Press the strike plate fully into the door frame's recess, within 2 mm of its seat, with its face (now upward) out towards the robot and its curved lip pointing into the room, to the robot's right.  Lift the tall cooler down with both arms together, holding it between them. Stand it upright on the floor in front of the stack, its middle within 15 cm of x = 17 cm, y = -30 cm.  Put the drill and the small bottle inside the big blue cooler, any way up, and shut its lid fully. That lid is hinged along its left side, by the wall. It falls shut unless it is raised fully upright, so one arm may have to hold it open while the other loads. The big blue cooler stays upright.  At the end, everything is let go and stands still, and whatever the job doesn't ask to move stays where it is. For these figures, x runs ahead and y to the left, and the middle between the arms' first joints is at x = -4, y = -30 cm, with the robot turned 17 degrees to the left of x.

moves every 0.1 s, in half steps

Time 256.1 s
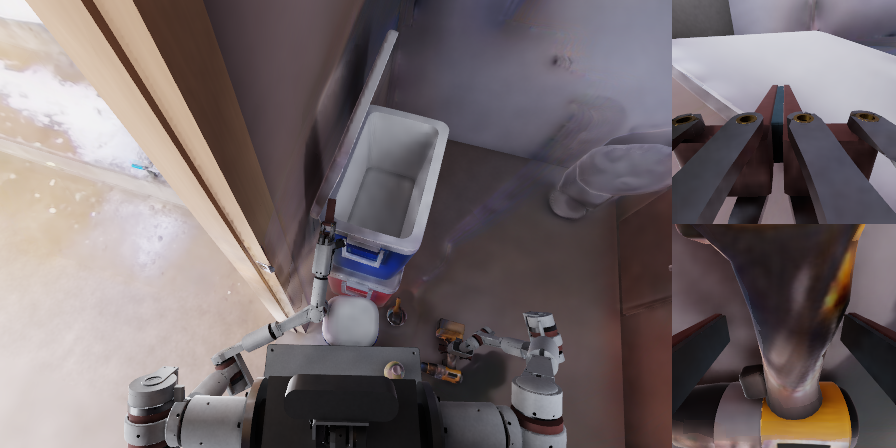C562 R627928302501600498596499472079e650763286 L496704375514445582516583553000e412787280

R500500500500500500460
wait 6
R499486501e510488507
R497452503e533460517
R500426503e549438521
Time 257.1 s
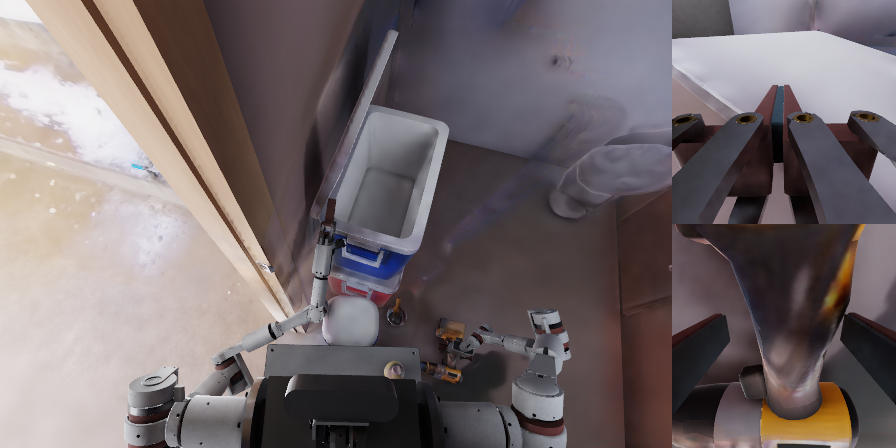C562 R626922302501600498596499471079e653759288 L496704375514445582516583553000e412787280

R504436501e541448514
R506472500e519476507
R501494501
hold
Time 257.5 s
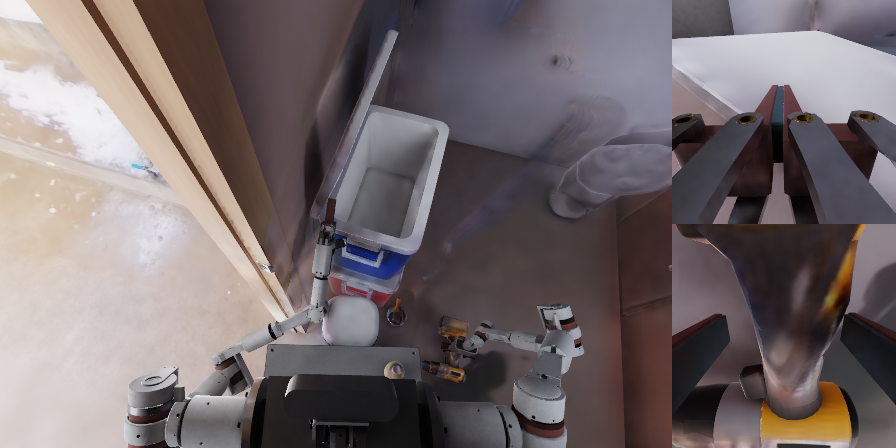C562 R627916302501600499596499471079e658753290 L496704375514445582516583553000e412787280

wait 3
R502496510e500498503
R505482538501502496490e500488511
R511462576504506493490e502476524
R512440613504508493490e504462534
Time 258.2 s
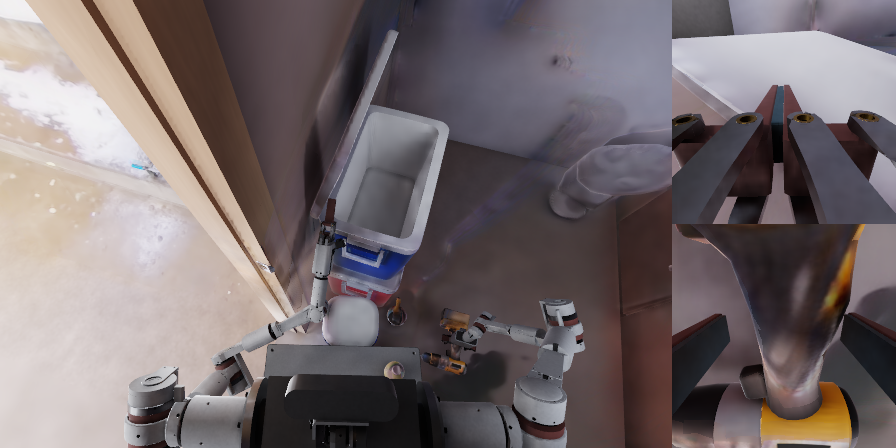C562 R629910313505600499595495469079e658749293 L496704375514445582516583553000e412787280

R513414638504510493490e505450541
R512388660505512494490e506436547
R507362668505514494490e506426549
R501336668504514496490e506416549
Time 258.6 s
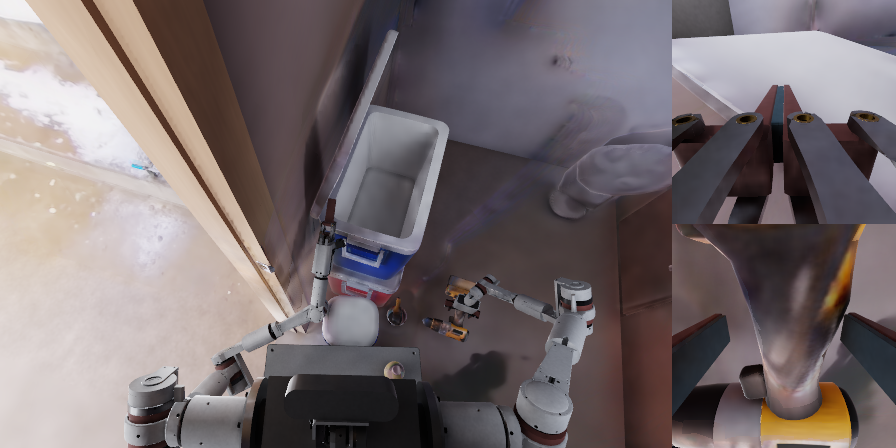C562 R631885345510600500591491460079e660735303 L496704375514445582516583553000e412787280

R492310663503512497490e507408545
R483286652503508500490e507400539
R473266634503506506490e508392532
R469252611502504507490e508388524
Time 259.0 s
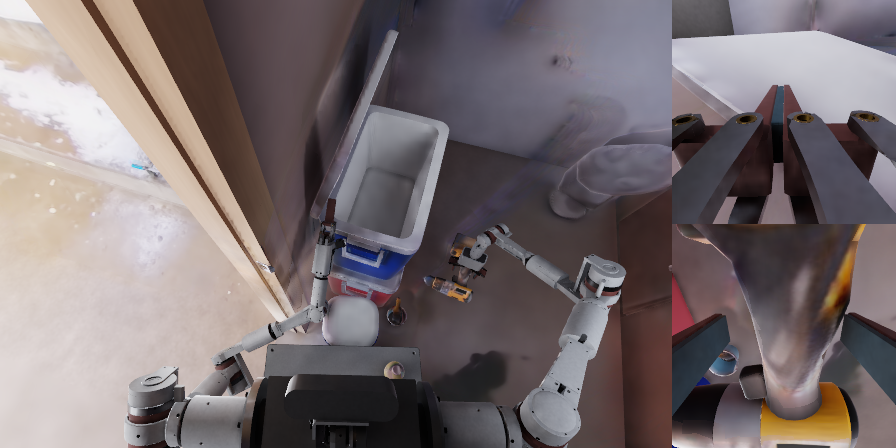C562 R627838373509600499589492454079e661714310 L496704375514445582516583553000e412787280

R467246584500500508490e506390514
R464244559500496511490e506392505
R466248534499494510490e506396497
R469260512500490508490e505402491
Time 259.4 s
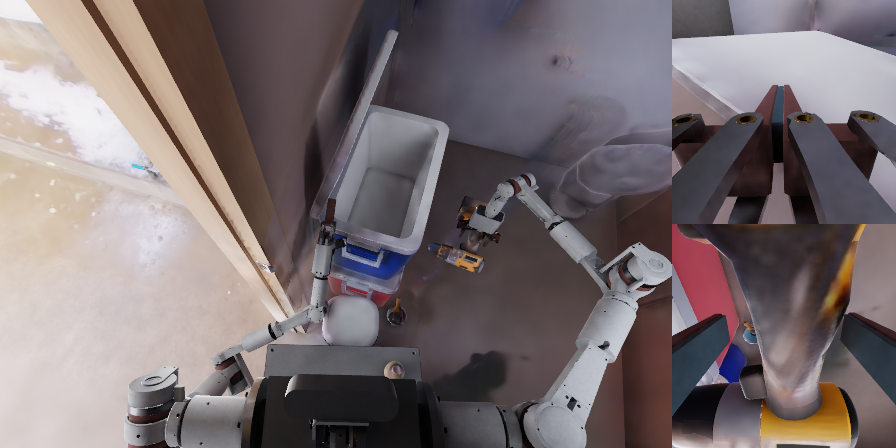C562 R620785383502600496590497457079e662692312 L496704375514445582516583553000e412787280

R473280491503488508490e508412483
R478304479504488507490e506422479
R484334471502488504490e504434481
R489368471502488504490e501448484
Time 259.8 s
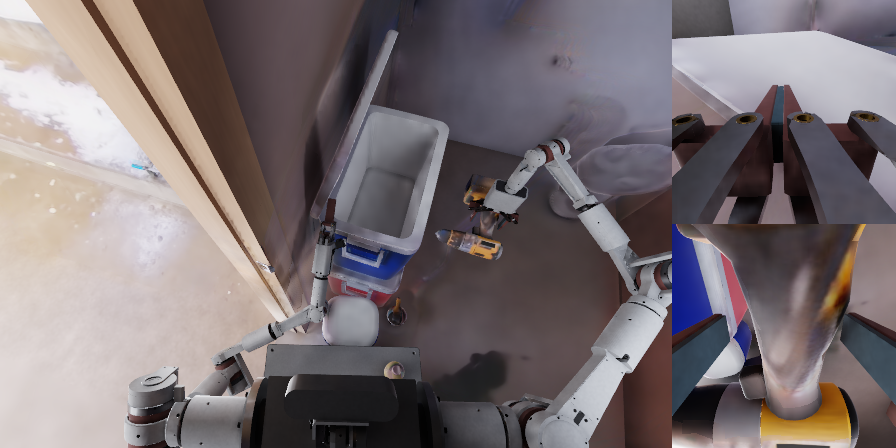C562 R615746377498600496594501466079e663676308 L496704375514445582516583553000e412787280

R492406476500492503490e502462486
R497446486501496501490e498478493
R497480497e501492496
R499496501
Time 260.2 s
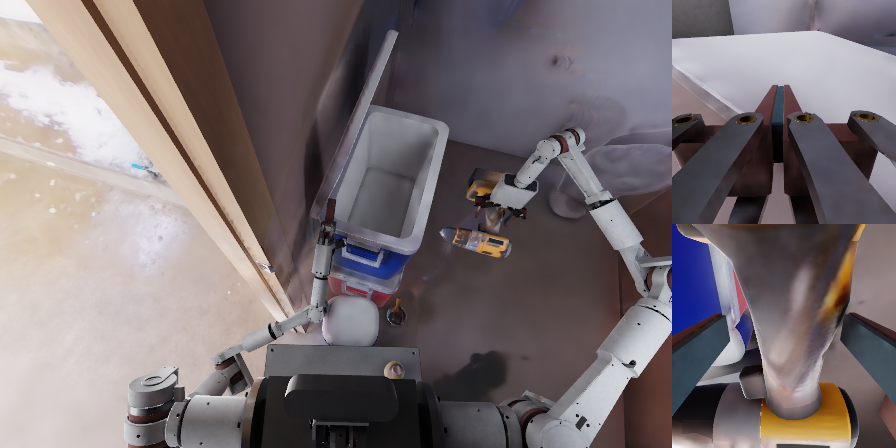C562 R615736374497600497595502469079e664672306 L496704375514445582516583553000e412787280

hold
hold
hold
R492494509e490498510
R473486535503498500490e467494529
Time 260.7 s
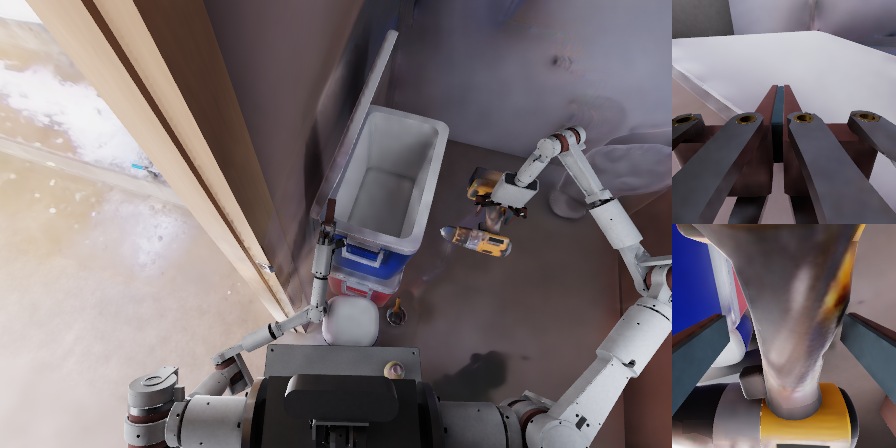C562 R614735376497600497595502469079e661671308 L496704375514445582516583553000e412787280

R443476564504496498490e437488553
R412468585507496498490e405484572
R384464594507496498490e378482577
R360466588504494498490e352482578
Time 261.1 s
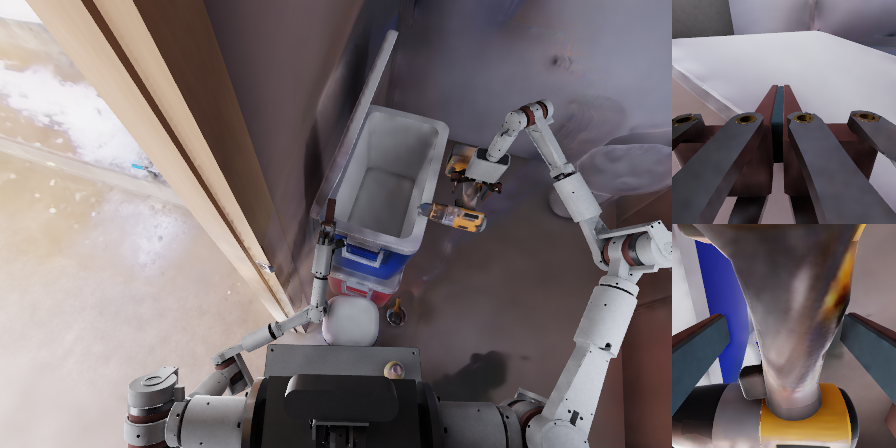C562 R595729395499600501596502471079e640668322 L496704375514445582516583553000e412787280

R344474573503494500490e339486569
R332484553501494499490e332488553
R335496529497492497490e331492536
R352504509496492499490e346496520
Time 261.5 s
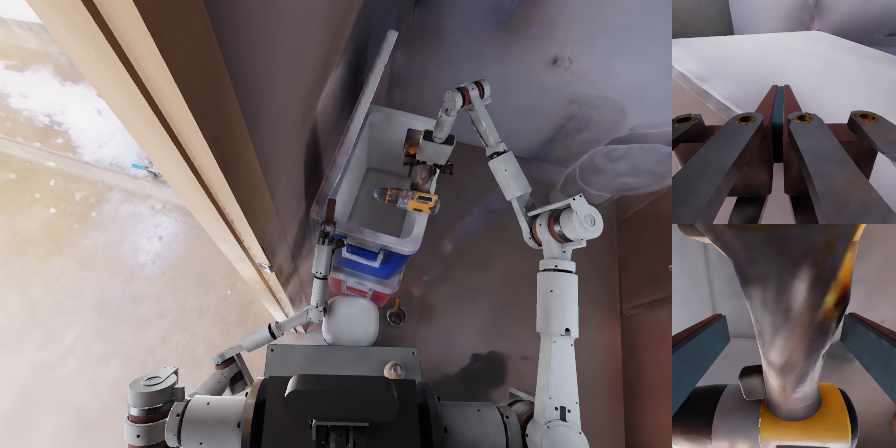C562 R562726405500600501597501475079e607666332 L496704375514445582516583553000e412787280

R373510495496496499490e370500507
R403512489494496497490e398502500
R443508490e438500496
R476504494e480500498
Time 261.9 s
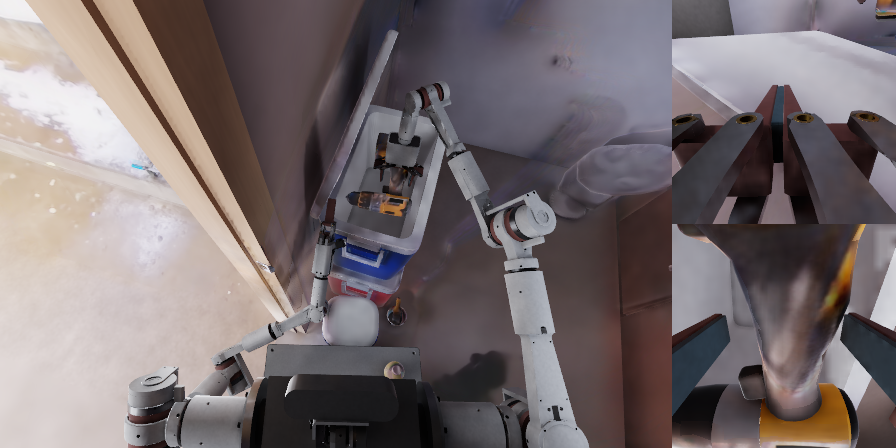C562 R544728403500600498597499478079e588666333 L496704375514445582516583553000e412787280

hold
hold
hold
hold
R503558511e514532511
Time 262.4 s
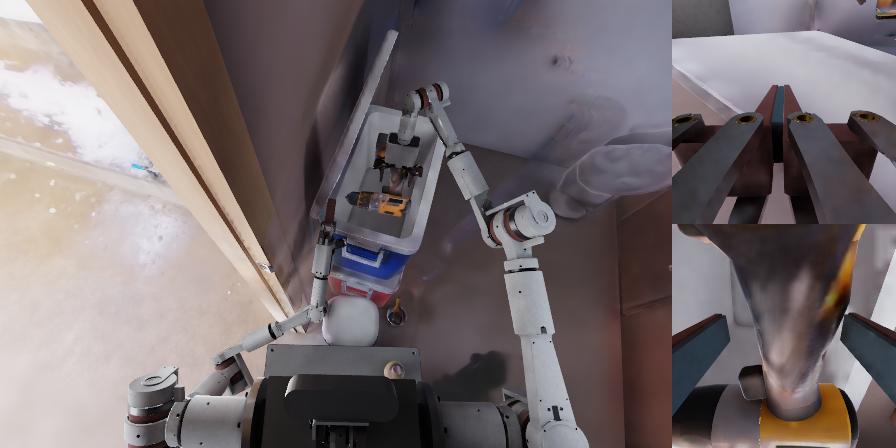C562 R544730404500600499597500477079e589669334 L496704375514445582516583553000e412787280

R504688523501500499490e543606530
R501784501e566662532
R499740475e556638517
R502604477e524560504
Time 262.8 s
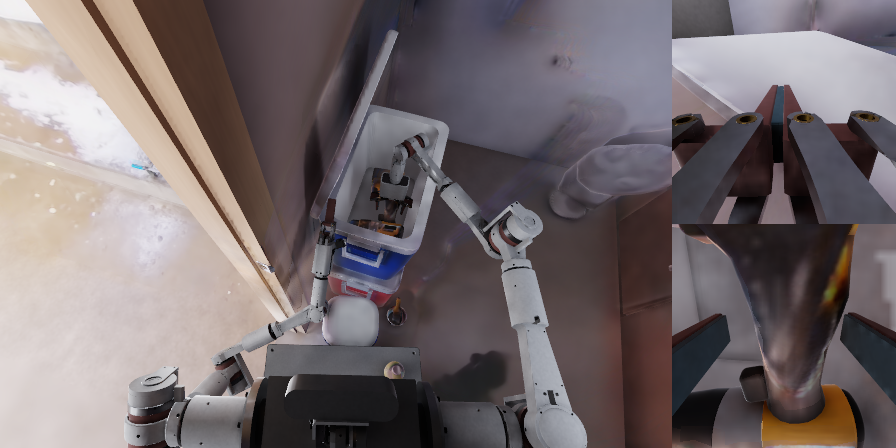C562 R545774404502600499597498477079e599692338 L496704375514445582516583553000e412787280

R500518494
R499498501
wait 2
R500512500
R500524500
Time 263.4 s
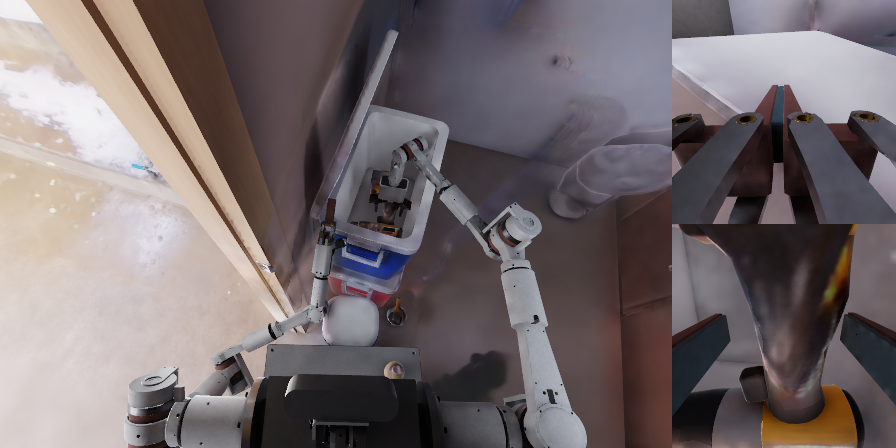C562 R544777404501600499597498477079e599694338 L496704375514445582516583553000e412787280

R500528497
R501528499
R500528500
R500528500
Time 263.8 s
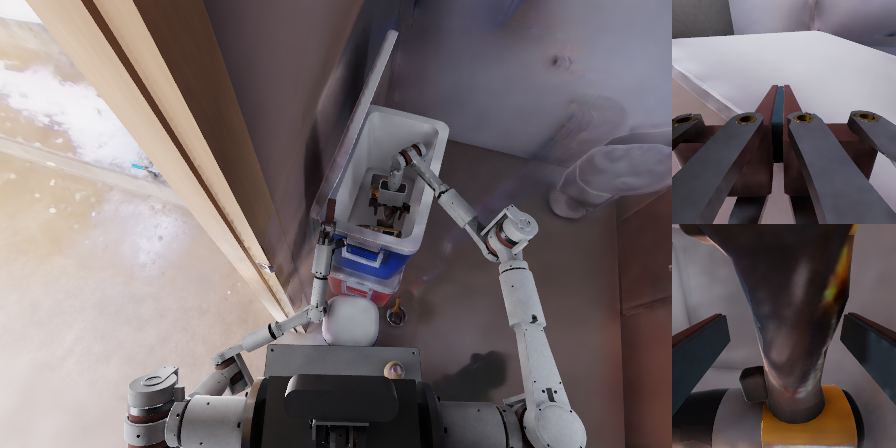C562 R544783404501600499597498477079e599697338 L496704375514445582516583553000e412787280

R499528499
R499518499
R501518499
R500524500
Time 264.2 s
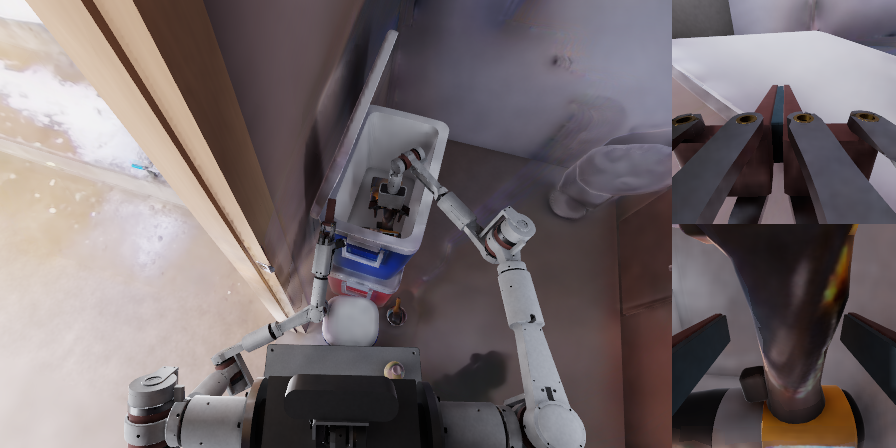C562 R545788404501600499597498477079e599700338 L496704375514445582516583553000e412787280

R500528500
R501528499
R501528499
R501528499
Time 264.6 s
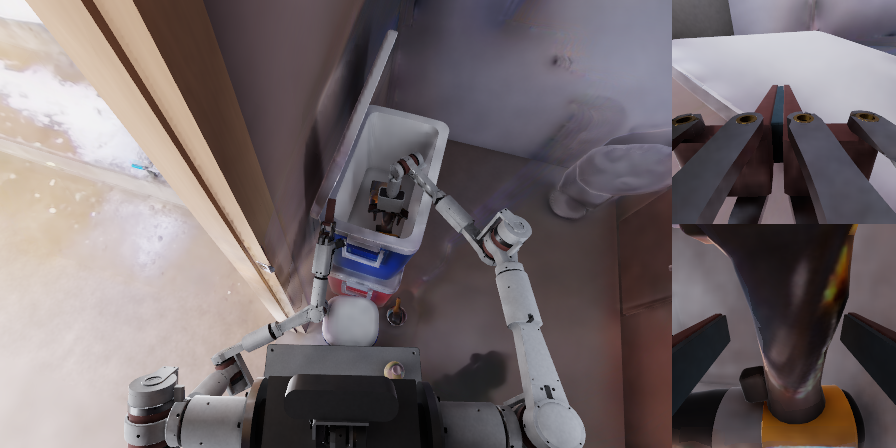C562 R544793403501600499597499477079e599703338 L495704375513445583516583553000e412787280

R501526499
R500518500
R499516499
R501518499
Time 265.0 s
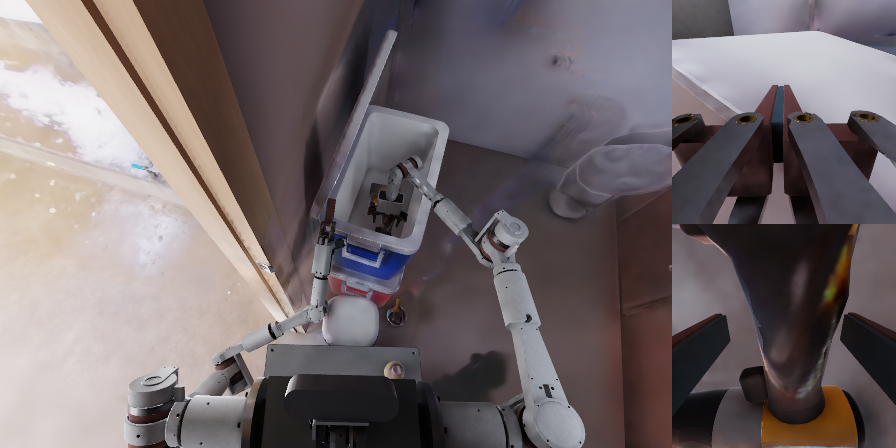C562 R544797403501600499597499477079e598705338 L495704375513445583516583553000e412787280

R501518499
R500516500
R501516499
R501514499
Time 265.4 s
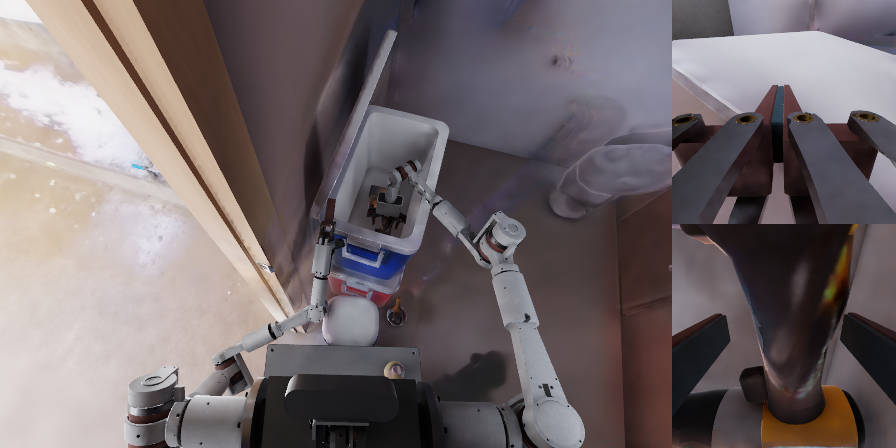C562 R544801403501600499597499477079e598707337 L495704375513445583516583553000e412787280

R500512500
R500510500
R501510499
R501510499
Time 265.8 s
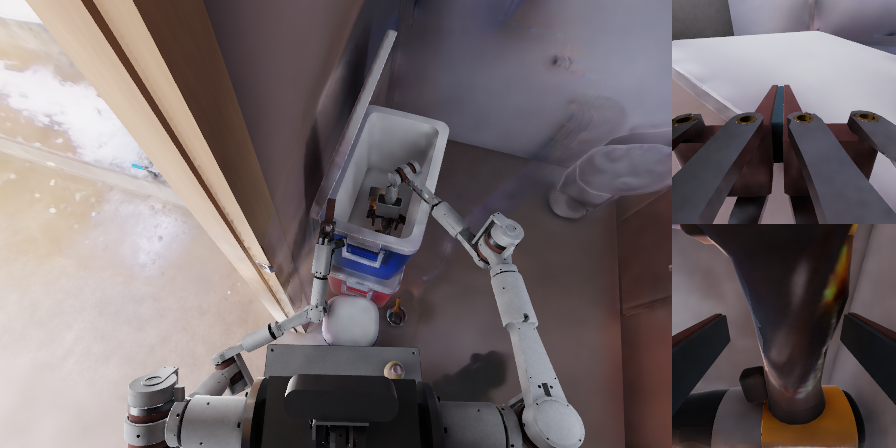C562 R544803403501600499597499477079e597708337 L495704375513445583516583553000e412787280

R500508500
R500508500
R501506499
R503506500
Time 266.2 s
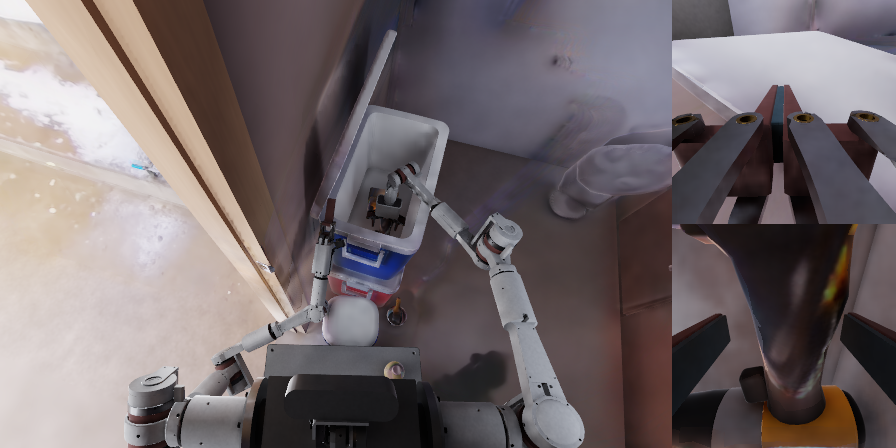C562 R544804403501600499597499477079e597708337 L495704375513445583516583553000e412787280

R501506501
R500506500
R501506499
R501506499
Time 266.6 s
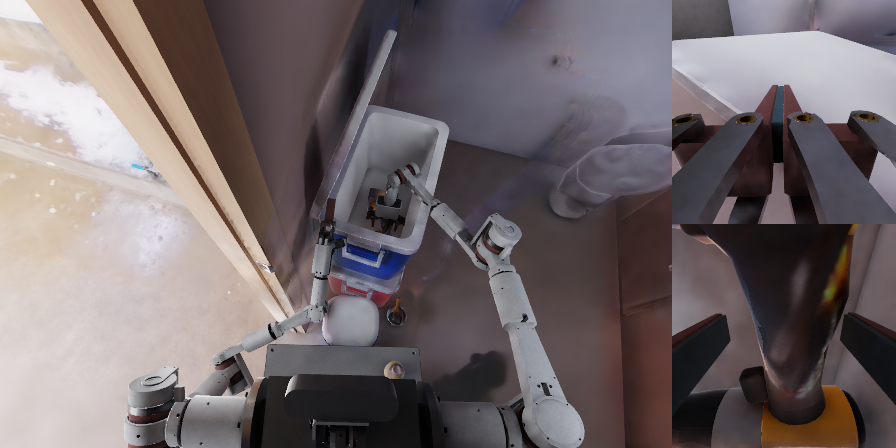C562 R544805403501600499597499477079e597709337 L495704376513445583516583553000e412787280

R500506500
R500506500
R501506499
R501506499
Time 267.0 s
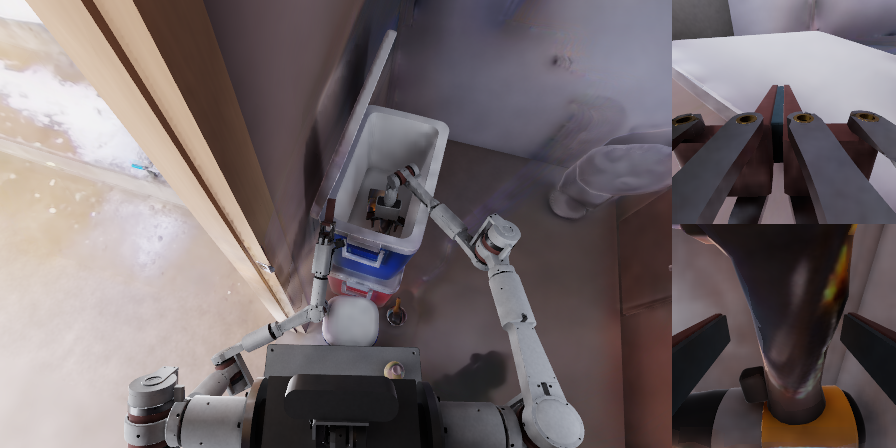C562 R543806403501600499597499477079e596709337 L495704376513445583516583553000e412787280

R500504500
R503504500
hold
hold
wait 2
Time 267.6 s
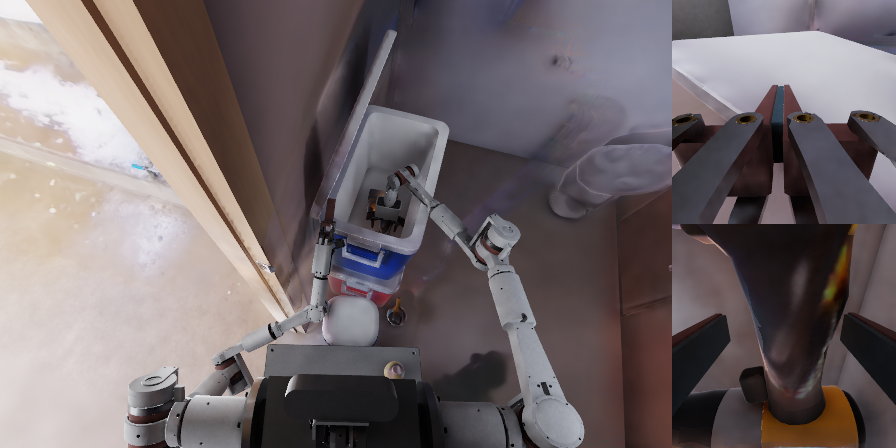C562 R543807403501600499597499477079e596710337 L495704376513445583516583553000e412787280

R500502500499500501514
hold
hold
hold
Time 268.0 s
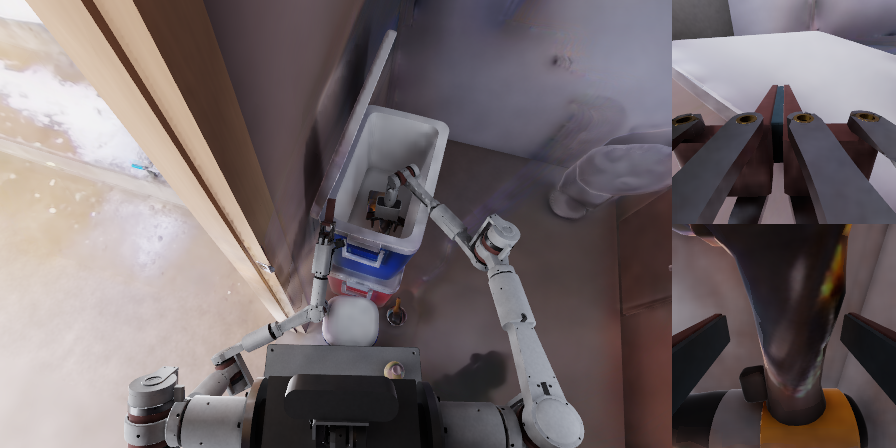C562 R543807403500600499597500477079e596710337 L495704376513445583516583553000e412787280

hold
hold
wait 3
R495492487e514498500
R490482458e540496499
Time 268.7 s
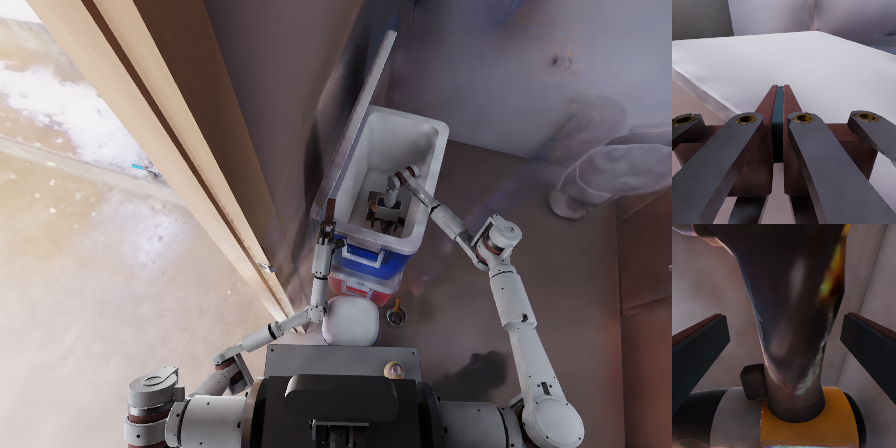C562 R543806401500600499597500477079e598710337 L495704376513445583516583553000e412787280

R491482451e545494499
R495490476e523498499
R501500496
hold
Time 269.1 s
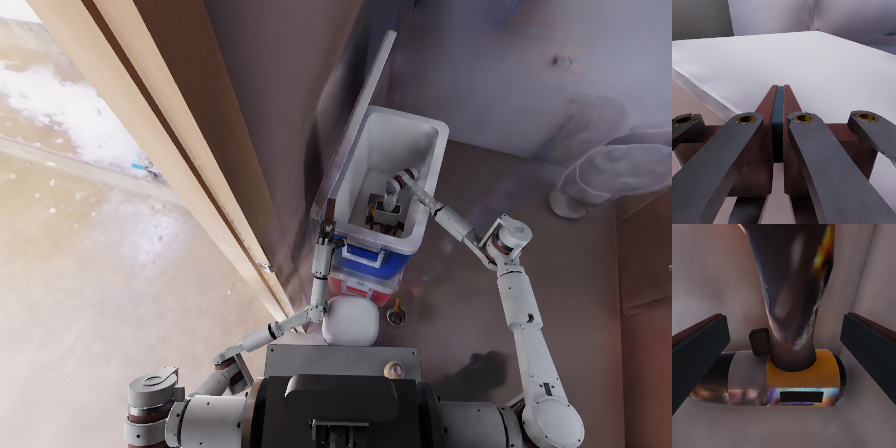C562 R542803396500600499597500477079e602708337 L495704376513445583516583553000e412787280

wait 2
R502480510e493488502
R504424537503500497500e475454506
R505354562505502494500e452414507
R501298564504502496500e435382502
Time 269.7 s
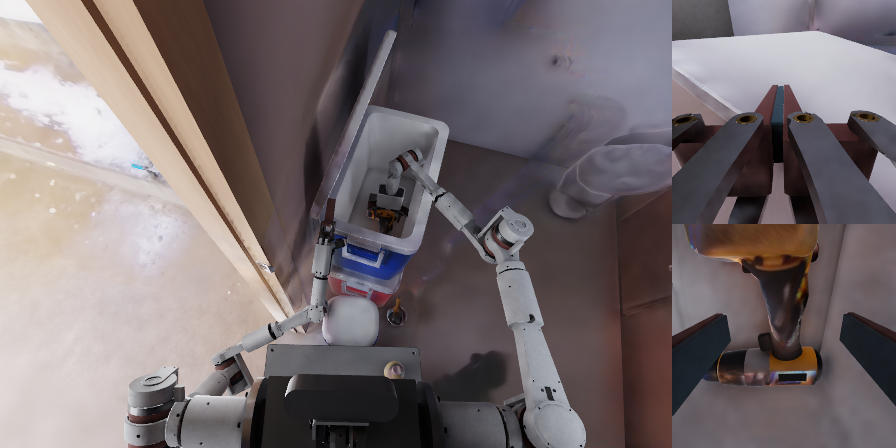C562 R544782405503600500597497476078e596696337 L495704376513445583516583553000e412787280

R490266546e428366489
R484266517501500501500e427366478
R479290494499500504500e433378470
R480334478500500506500e448402468
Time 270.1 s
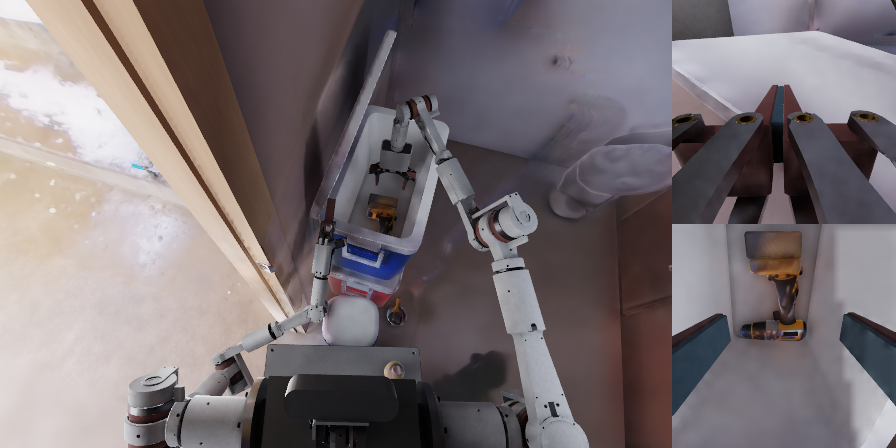C562 R541736407501600499597499477078e582671334 L495704376513445583516583553000e412787280

R482400481500498506500e472438477
R501462496e483480489
R499494499
hold
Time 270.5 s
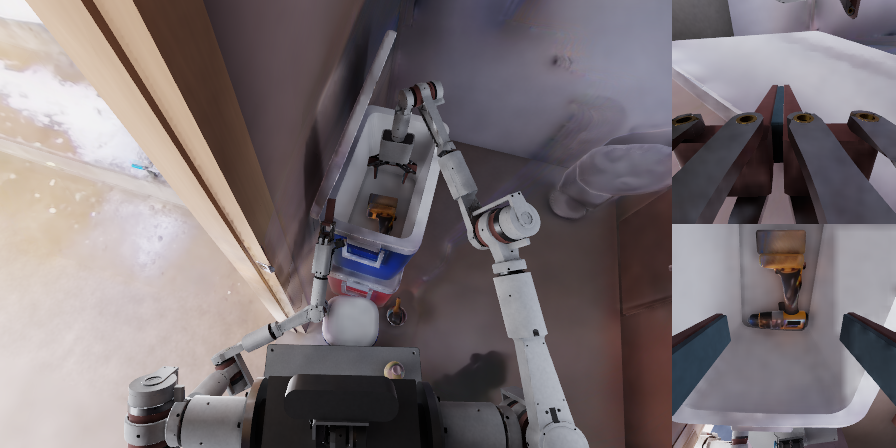C562 R540727405500600499598500478078e579664331 L495704376513445583516583553000e412787280

hold
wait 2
R497498500500498500500e496500499
R490498496500488500500e501500501
R480496489501476501500e513502504
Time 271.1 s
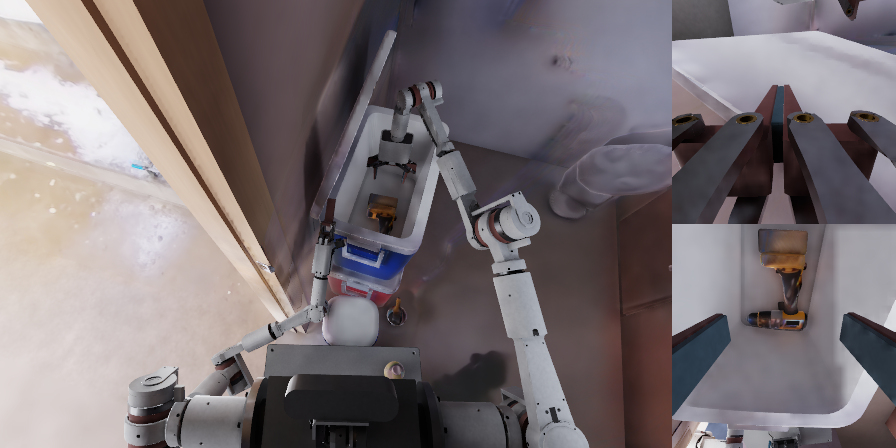C562 R538726404500600499599500485078e580665331 L495704376513445583516583553000e412787280

R473494482503464500500e524502504
R471494475503454500500e528502505
R464494466504444501500e534504507
R465496456504436498500e540506507
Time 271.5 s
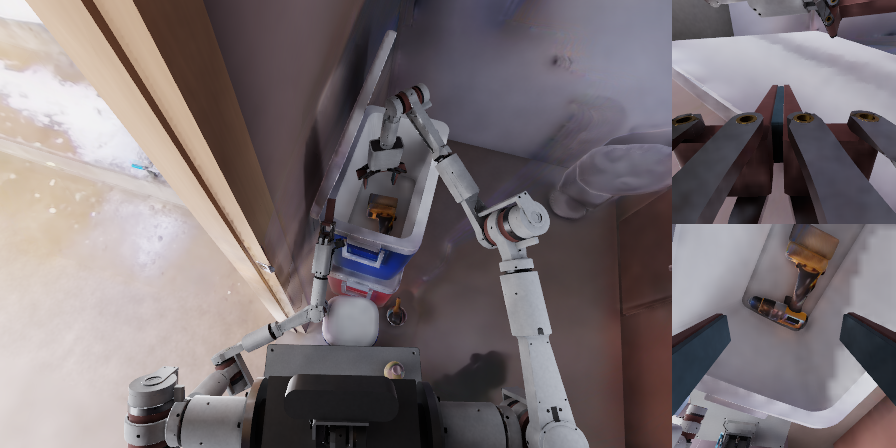C562 R530725398499600502597500524078e585665332 L495704376513445583516583553000e412787280

R467498444504432498500e538508506
R467500433503428500500e541508506
R475504424503422497500e543508504
R482506417504420496500e543510504
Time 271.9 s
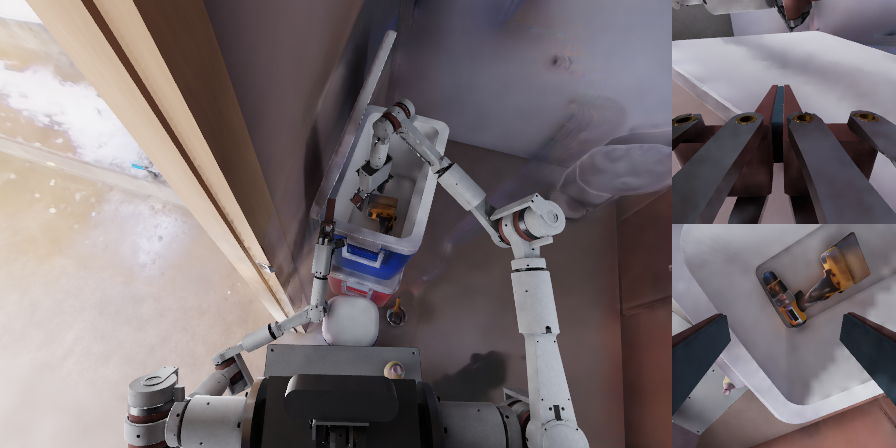C562 R524725383499600504568498574078e594667333 L495704376513445583516583553000e412787280

R487510408504420496500e544510503
R497514404501420496500e542510502
R508516401501422493500e541510500
R515520402501426493500e538510500
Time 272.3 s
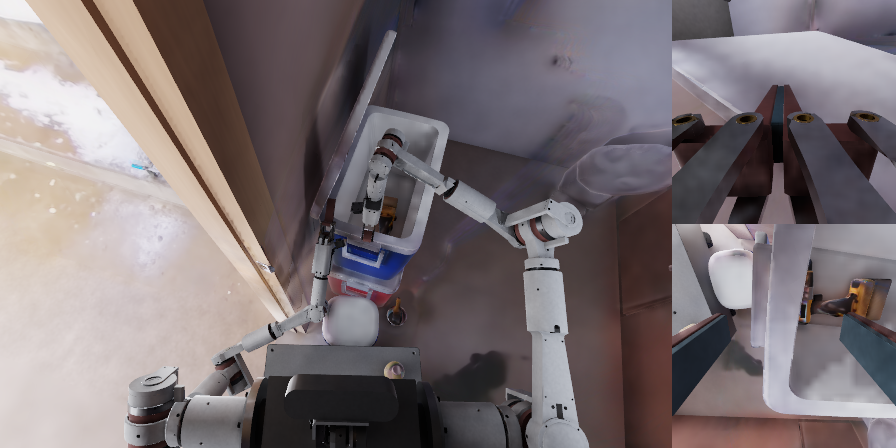C562 R523728362500600505512495599078e603669334 L495704376513445583516583553000e412787280

R521522405500430494500e538510500
R528520411500436492500e535508498
R530520418500442492500e530506498
R529518431500452494500e528508499
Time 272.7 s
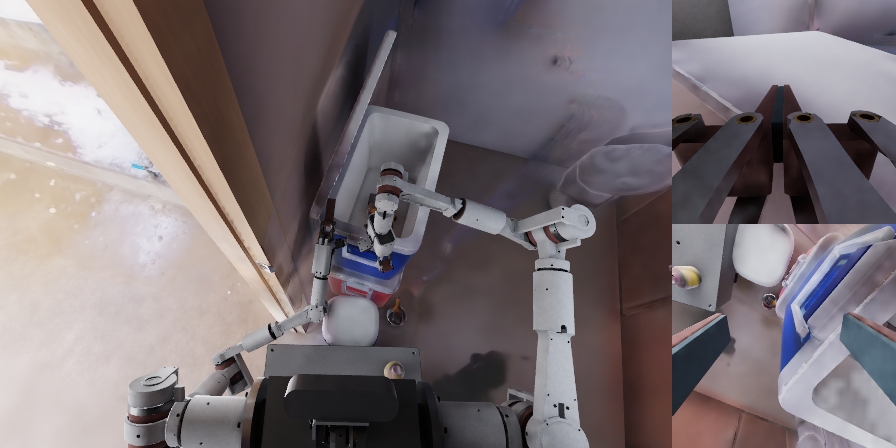C562 R529732343503600506465496594078e610671334 L495704376513445583516583553000e412787280

R528516444498460496500e524506498
R521512460498472496500e518504498
R512508476500486497500e508502500
R504502493e503502500
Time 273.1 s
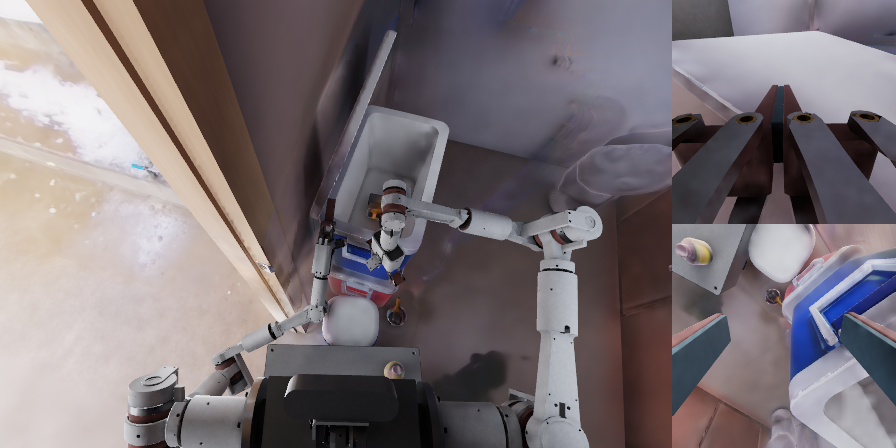C562 R532734336505600506449497586078e613672333 L495704376513445583516583553000e412787280

hold
hold
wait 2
R503512497500496500500e504508501
R507542490494486500500e513528504
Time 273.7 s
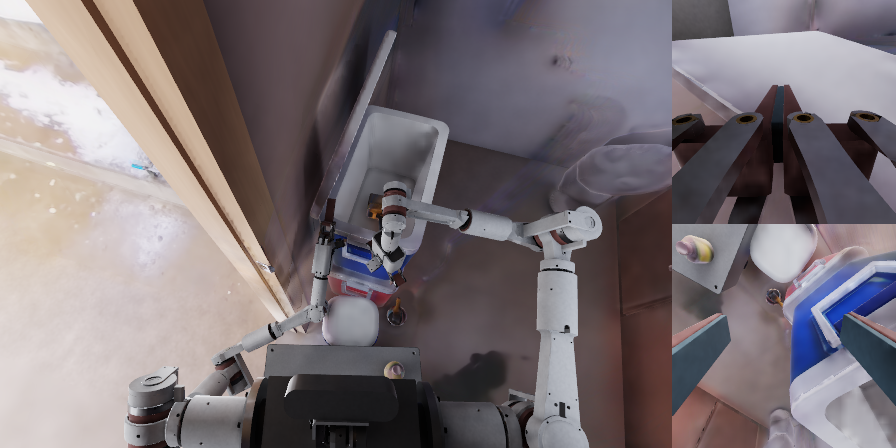C562 R533737335504600505446498584078e614674334 L495704376513445583516583553000e412787280

R515578478489474500500e524552506
R521612463484466502500e536574506
R528636441480458503500e541592503
R533646418476452505500e547604497
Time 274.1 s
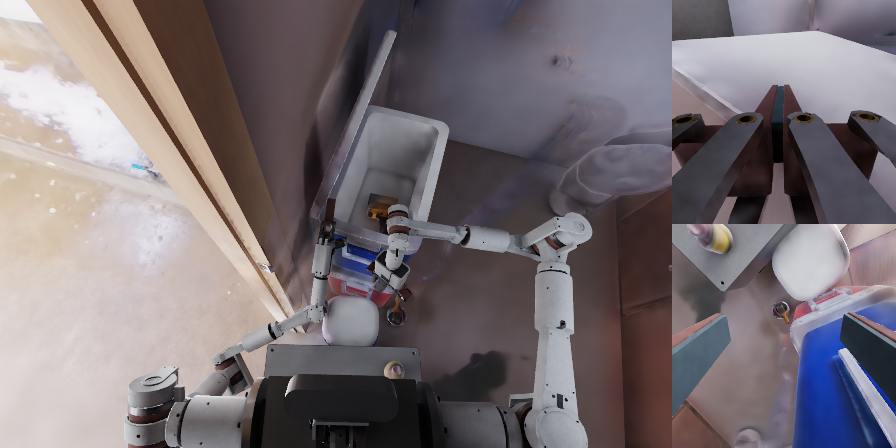C562 R537762325502600494424506564078e621690334 L495704376513445583516583553000e412787280

R535646396473448508500e549608489
R537638376472448512500e550608479
R537620364472452515500e550600473
R533596366474456516500e542588470
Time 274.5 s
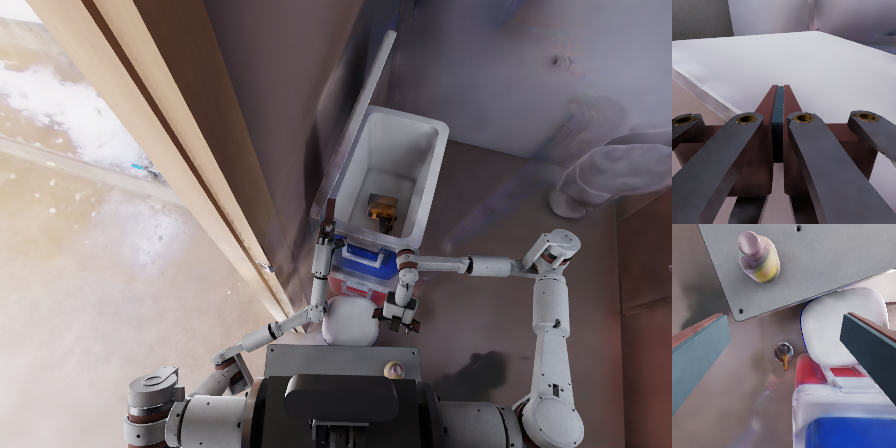C562 R543789299498597474404505528078e631711330 L495704376513445583516583553000e412787280

R529572379476464513500e533572471
R521550402482474510500e525554477
R511526442490484507500e515532484
R506508479496494504500e507512493
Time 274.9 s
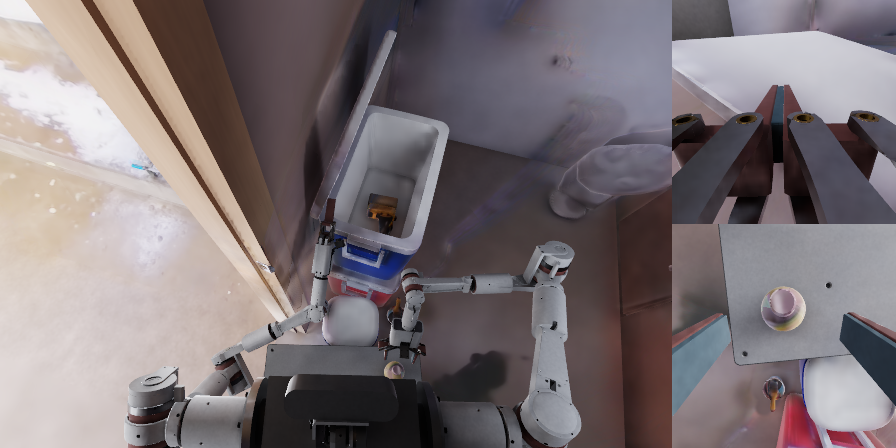C562 R547798282497593464401501511078e636721326 L495704376513445583516583553000e412787280

R501500496
hold
hold
hold
R497536489e496522496
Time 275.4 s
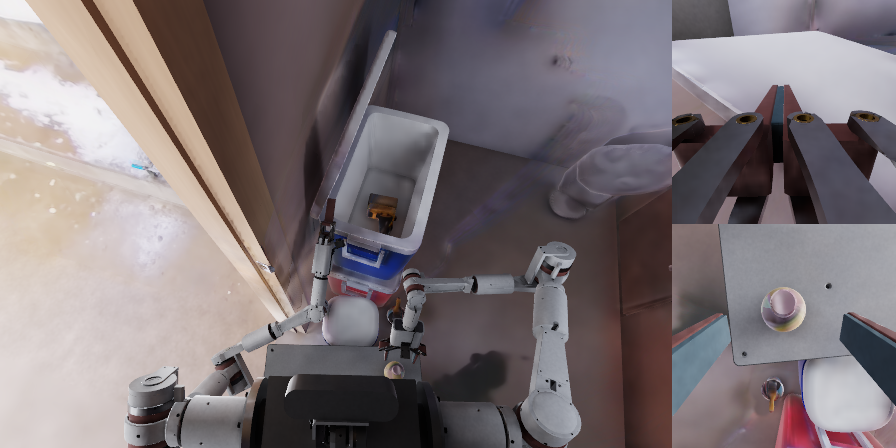C562 R547800282496593464401500511078e637722325 L495704376513445583516583553000e412787280

R498598465e490560485
R500604453e491566480
R503550470e493534490
R501510490
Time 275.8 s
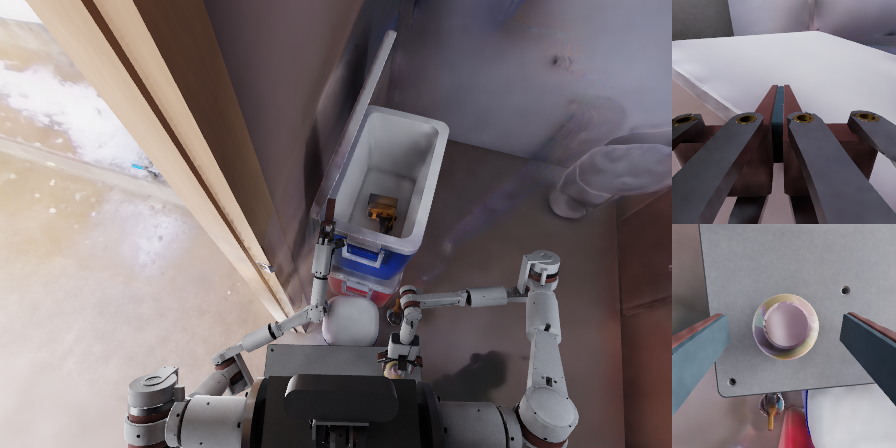C562 R547815275496593463401500511078e636731322 L495704376513445583516583553000e412787280

R500500500
hold
hold
R500500500500500500460
R500500500501500499460
